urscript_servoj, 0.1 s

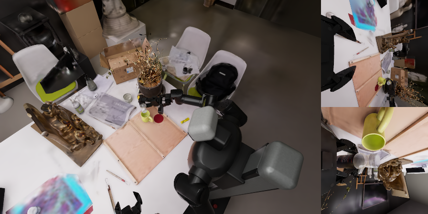R joints -33 -31 35 -66 51 -19 9, 665 -154 141, 79 51 -34, 30 16 94, 54. L joints 32 7 59 -140 1 45 -76, 277 441 234, 76 -31 -57, -38 -93 0, 92. Camera 73 366 1356, 30 -42 -86, -81 -59 0
servoj([-0.5784, -0.5439, 0.6085, -1.1533, 0.8888, -0.3362, 0.1636]) # right
rq_move(106) # right
servoj([0.5550, 0.1268, 1.0333, -2.4502, 0.0105, 0.7866, -1.3236]) # left
rq_move(0) # left

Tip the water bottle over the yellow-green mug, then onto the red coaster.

servoj([-0.5373, -0.5487, 0.5785, -1.1922, 0.8227, -0.3210, 0.1902]) # right
rq_move(219) # right
